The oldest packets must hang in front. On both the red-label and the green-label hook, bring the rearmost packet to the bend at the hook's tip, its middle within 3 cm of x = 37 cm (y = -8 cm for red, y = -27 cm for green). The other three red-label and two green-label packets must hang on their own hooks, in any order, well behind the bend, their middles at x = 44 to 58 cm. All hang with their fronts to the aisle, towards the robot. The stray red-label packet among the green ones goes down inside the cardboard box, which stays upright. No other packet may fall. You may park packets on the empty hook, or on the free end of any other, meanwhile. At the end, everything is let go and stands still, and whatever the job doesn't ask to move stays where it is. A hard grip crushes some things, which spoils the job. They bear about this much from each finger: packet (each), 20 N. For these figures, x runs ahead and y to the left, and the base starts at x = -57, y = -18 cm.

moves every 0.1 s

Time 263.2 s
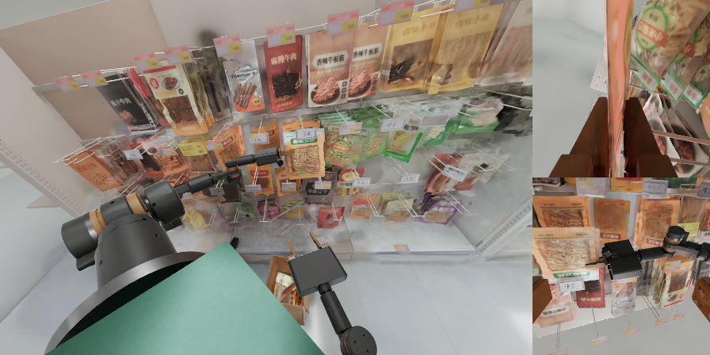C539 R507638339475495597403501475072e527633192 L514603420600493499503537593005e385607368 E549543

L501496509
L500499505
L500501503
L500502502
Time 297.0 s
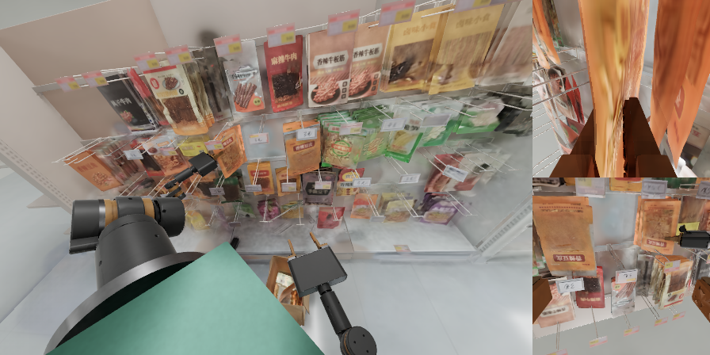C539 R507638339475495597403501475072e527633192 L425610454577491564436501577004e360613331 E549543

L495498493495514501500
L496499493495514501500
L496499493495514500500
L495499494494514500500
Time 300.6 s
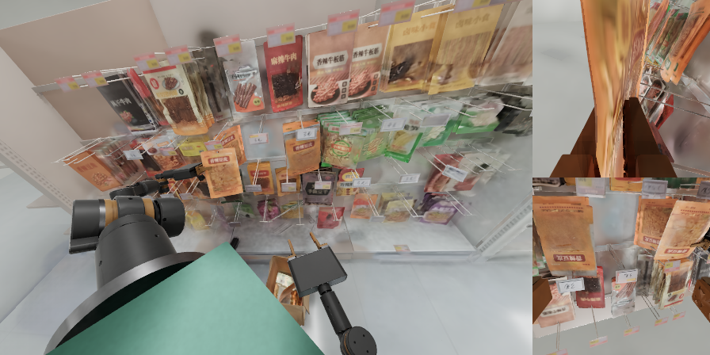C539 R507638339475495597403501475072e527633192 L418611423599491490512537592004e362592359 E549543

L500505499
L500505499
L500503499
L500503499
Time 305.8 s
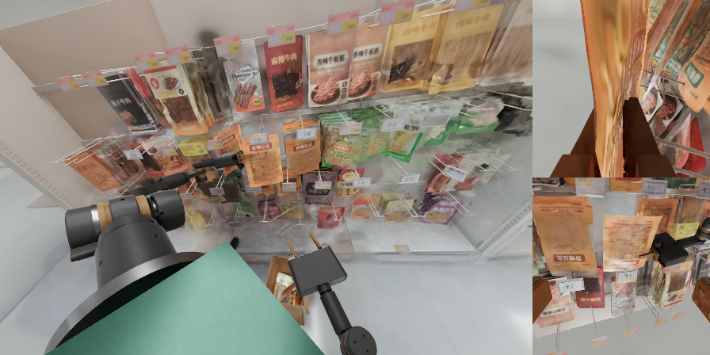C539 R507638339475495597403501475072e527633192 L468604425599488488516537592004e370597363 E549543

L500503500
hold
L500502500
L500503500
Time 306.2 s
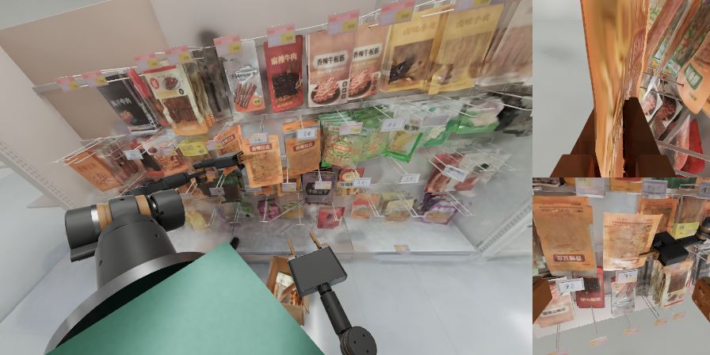C539 R507638339475495597403501475072e527633192 L468605425599488488516537592004e370597363 E549543

L500502500
L500502500
L500503500
L500502500
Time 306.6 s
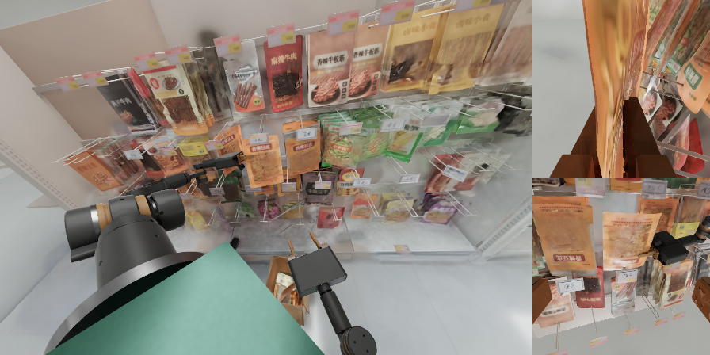C539 R507638339475495597403501475072e527633192 L468605425598488488516536592004e370597364 E549543

L500501501
L501501502
L501501502
L500500502
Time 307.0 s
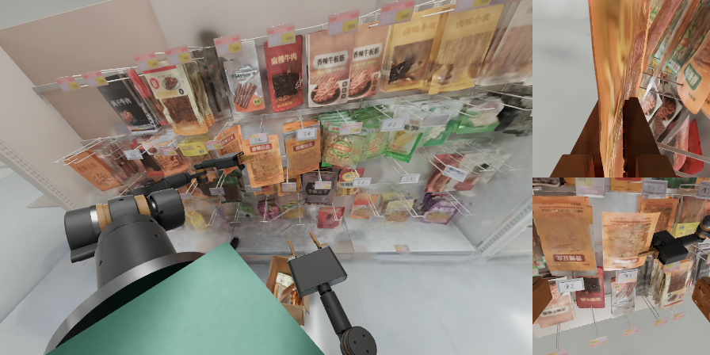C539 R507638339475495597403501475072e527633192 L468605426598488487516536592004e371597364 E549543

L500500502
L501500502
hold
hold
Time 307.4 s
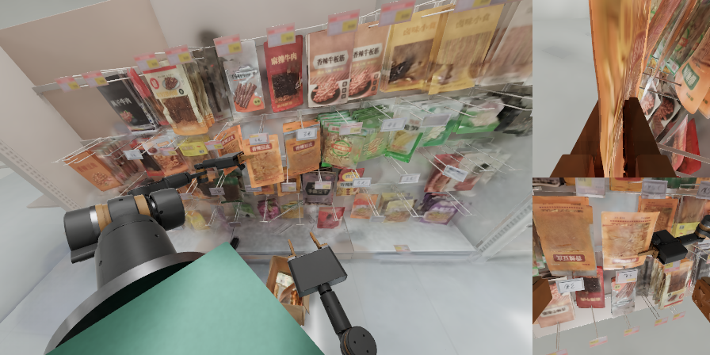C539 R507638339475495597403501475072e527633192 L468606426598488488516536592004e371597365 E549543

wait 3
L500501504
L500502507
L501501510501495502500
L502500514500491504500
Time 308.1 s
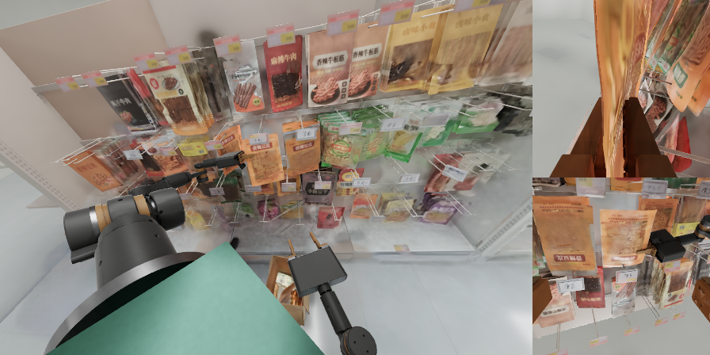C539 R507638339475495597403501475072e527633192 L469606430599490492511536593004e371597365 E549543

L500501511500492504500
L501501510503493503500
L501502513505493502500
L501501512506494501500
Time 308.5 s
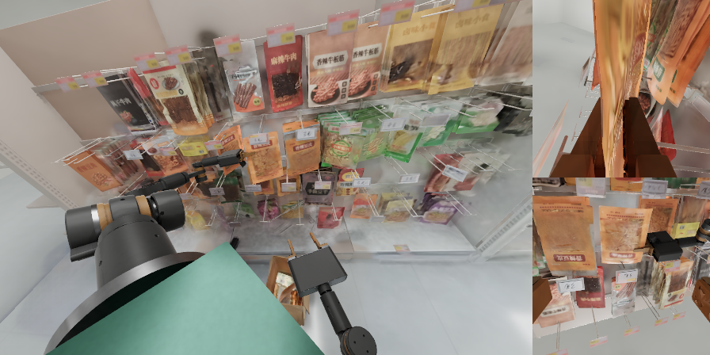C539 R507638339475495597403501475072e527633192 L469607435600494503499531595004e369598362 E549543

L501501513506493501500
L501501513507493501500
L502501513508494501500
L501501508505496501500
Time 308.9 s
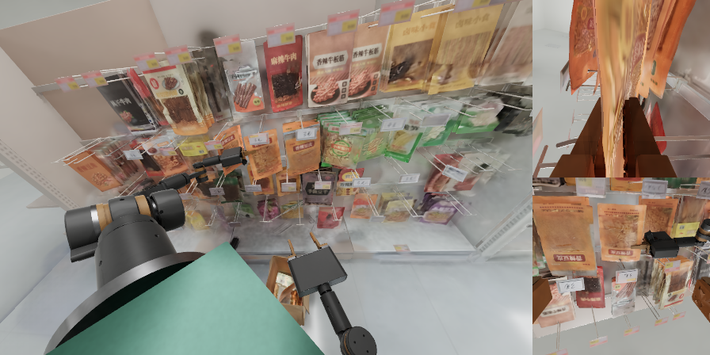C539 R507638339475495597403501475072e527633192 L470608441599496512489521597004e370600361 E549543

L501501508505496500500
L502502513506495500500
L502501514507495500500
L501500509505496500500
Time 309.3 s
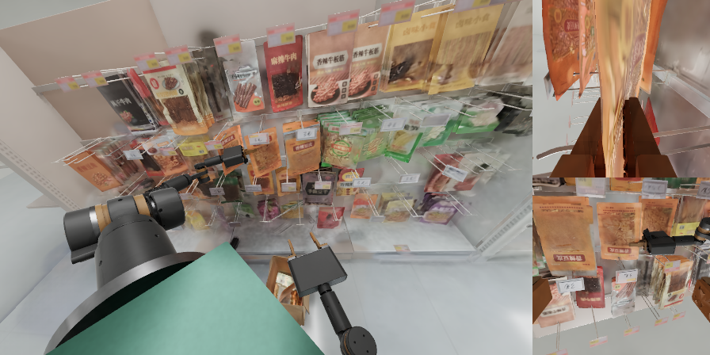C539 R507638339475495597403501475072e527633192 L470609446598495518482513598004e372602361 E549543

L501500510505496500500
L501502513507496500500
L502501514507495499500
L502500510505496499500
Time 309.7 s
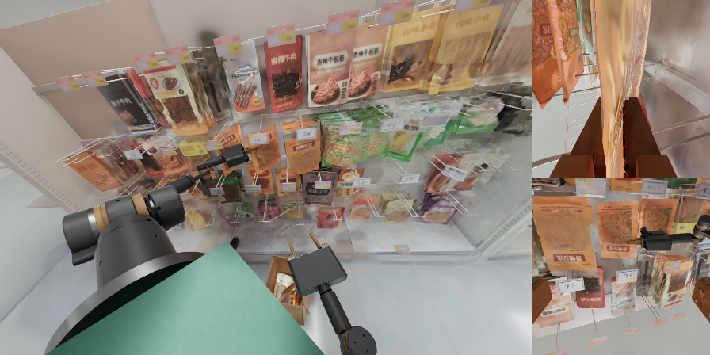C539 R507638339475495597403501475072e527633192 L471610451597493525475504597004e375606361 E549543

L502501509503496500500
L502501513503494500500
L502500514503493500500
L502500513502493500500
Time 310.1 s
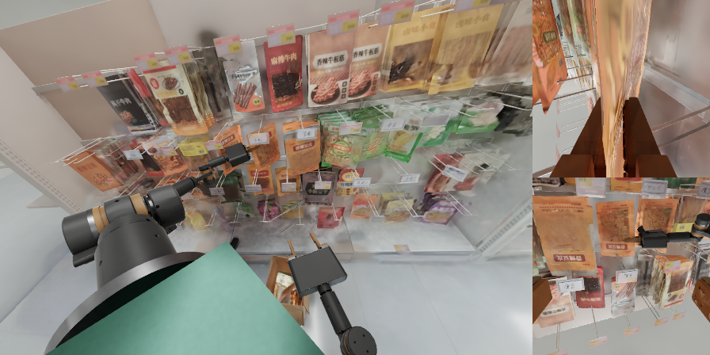C539 R507638339475495597403501475072e527633192 L472610456594492533467500594004e377609360 E549543

L502501513501493499500
L503500513501493499500
L503500514500493500500
L502500510500494500500
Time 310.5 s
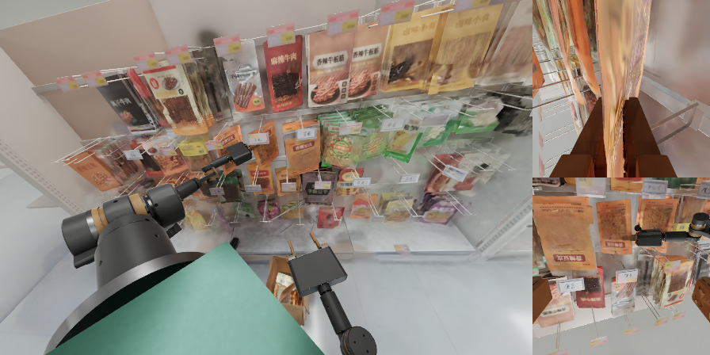C539 R507638339475495597403501475072e527633192 L473611462590491543457499590004e380612359 E549543

L502500510500493499500
L502501513500491499500
L503500513500491500500
L502499508500494500500
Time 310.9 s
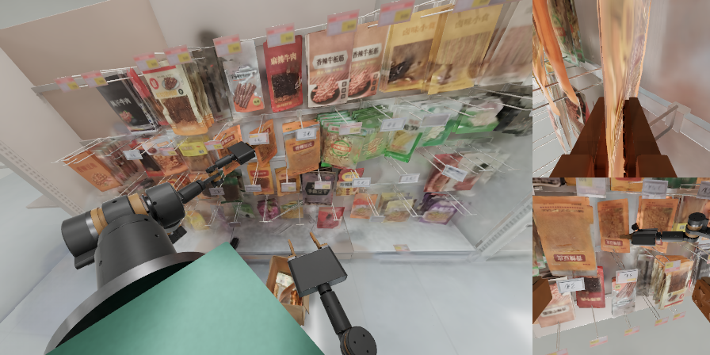C539 R507638339475495597403501475072e527633192 L474611467584491554446498584004e383616357 E549543

L501499505
L501500506
L501500505500500500516
L500499501500500500516
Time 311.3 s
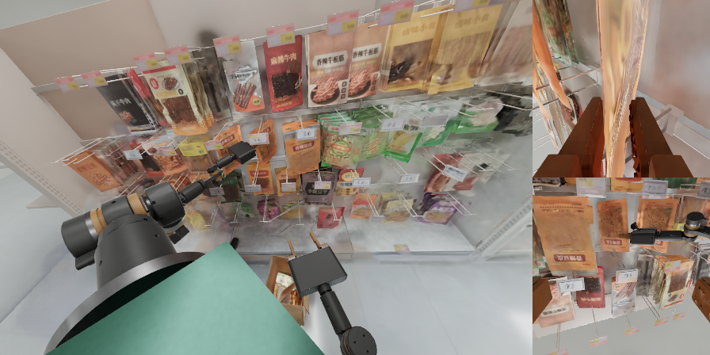C539 R507638339475495597403501475072e527633192 L474612469583491555444499583011e385617358 E549543

L499499500500500499509
hold
hold
hold
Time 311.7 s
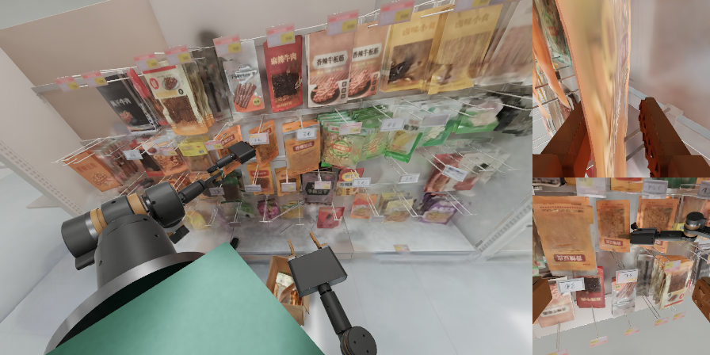C539 R507638339475495597403501475072e527633192 L473611470583491555444500583020e385617358 E549543

L495500505500496500507
L491500509500492500507
L490499509500492500500
L493499505500495500500
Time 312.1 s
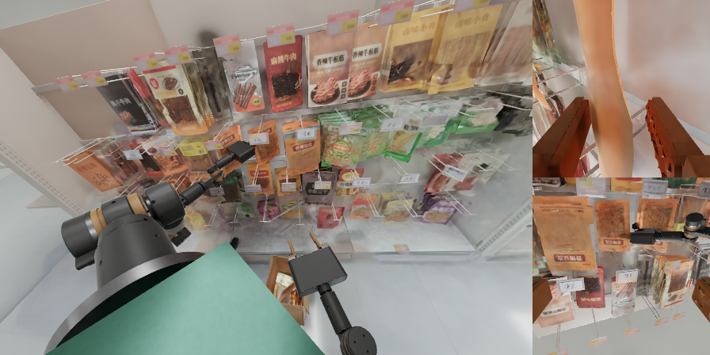C539 R507638339475495597403501475072e527633192 L470611473577491563437499578027e386619355 E549543

L493499505500495500506
L490499509500492500506
L489499509500491499500
L494499505500495499500
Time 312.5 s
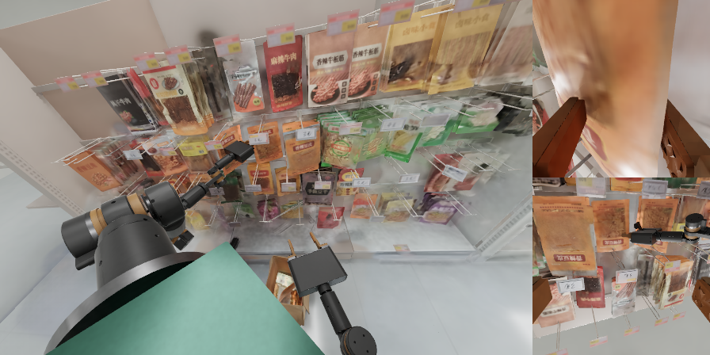C539 R507638339475495597403501475072e527633192 L467611476571491570429499571033e387622353 E549543

L495500497
L491500492
L489502490
L490503490
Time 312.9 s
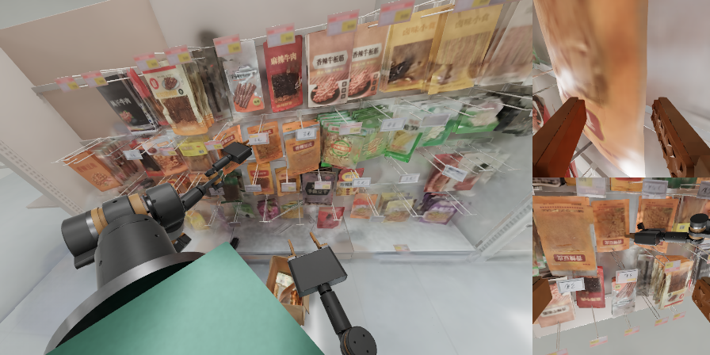C539 R507638339475495597403501475072e527633192 L463611473570491571428499570033e385623350 E549543

L490502490
L490502490
L493501493
L495501492
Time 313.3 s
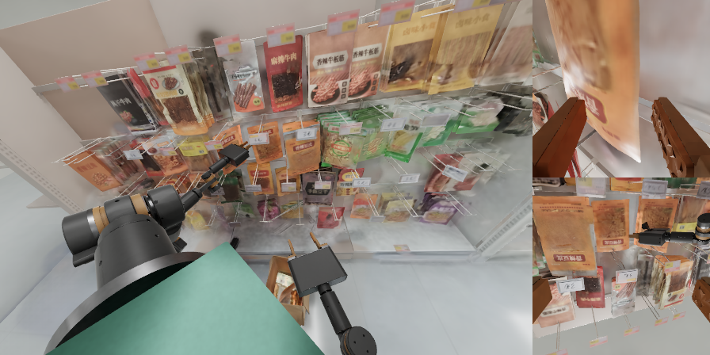C539 R507638339475495597403501475072e527633192 L460612470570491571428499570033e382623346 E549543

L494500489
L492501488
L493501488
L493501488
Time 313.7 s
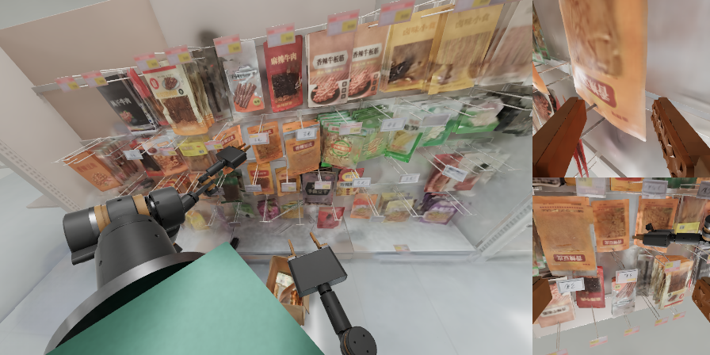C539 R507638339475495597403501475072e527633192 L457611464570491571429499570033e378624341 E549543

L493501489
L495501492
L490490480
L483478467
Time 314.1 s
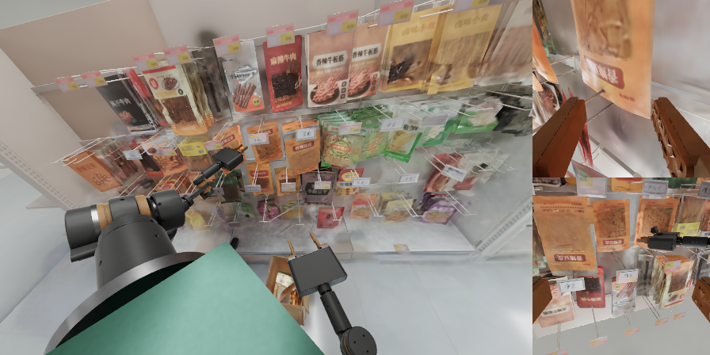C539 R507638339475495597403501475072e527633192 L453608457570490571429500570033e374624335 E549543

L488488478
L496499494
hold
hold
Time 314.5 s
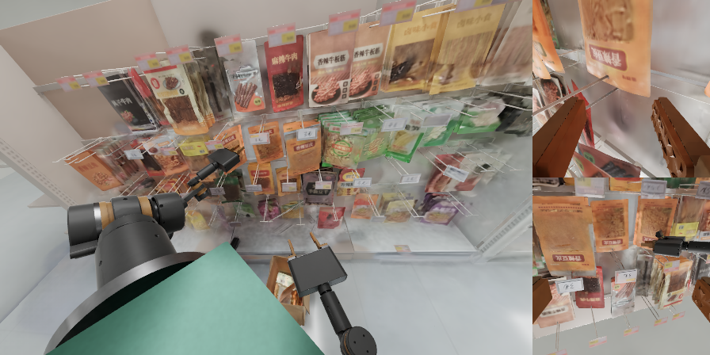C539 R507638339475495597403501475072e527633192 L451606453570491571429499570033e370622331 E549543

hold
L489504499e498501494
L460511495500498499500e491500480
L428518488499497499500e483497465
L412518479499497500500e480493458
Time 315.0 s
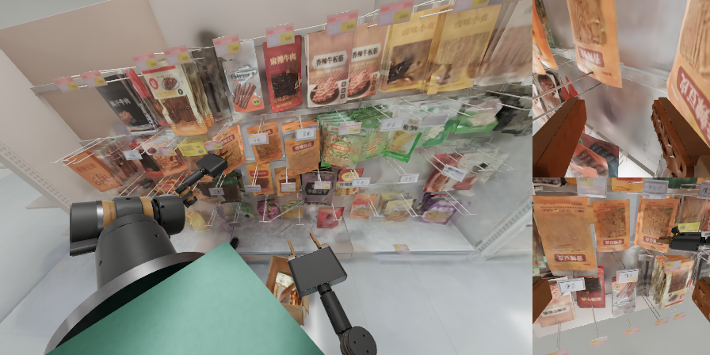C539 R507638339475495597403501475072e527633192 L435610451569490572428500569033e366622324 E549543

L415513476500496501500e482491460
L441507481500497501500e488493472
L477504492e495497489
L495500499
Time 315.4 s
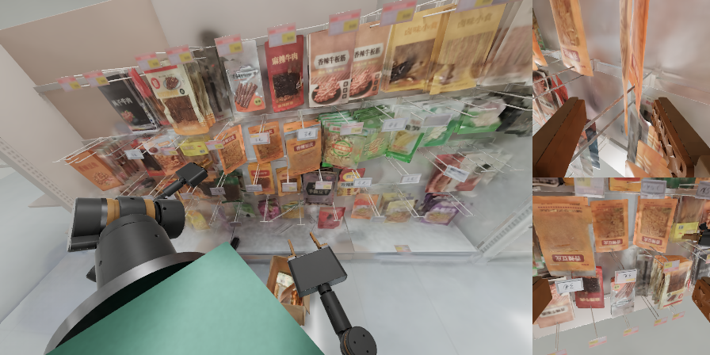C539 R509642338474495597403501474072e530636191 L412618442565491575425500566033e364623310 E549543

hold
hold
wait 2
L505499504
L509499508
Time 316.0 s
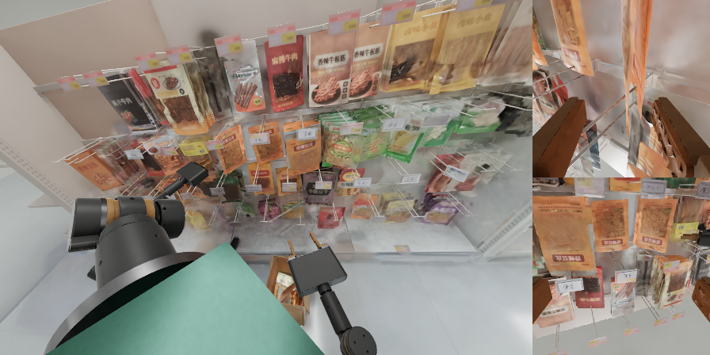C539 R507638339475495597403501475072e527633192 L411614444566491575425500566033e361619312 E549543

L510499510
L510499510
L511498510
L510498510
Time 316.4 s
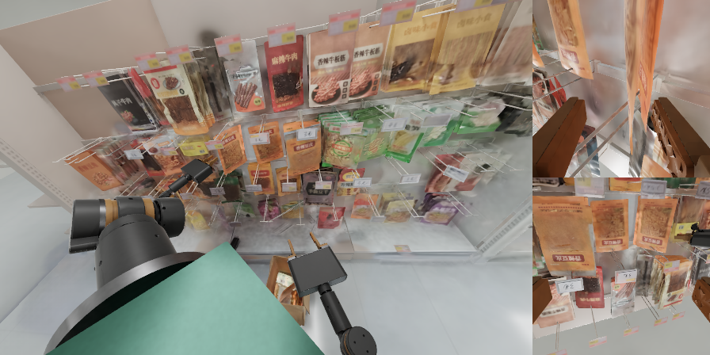C539 R507638339475495597403501475072e527633192 L416613449566491575425500566033e363620317 E549543

L510498510
L507498506
L507498507
L509499509
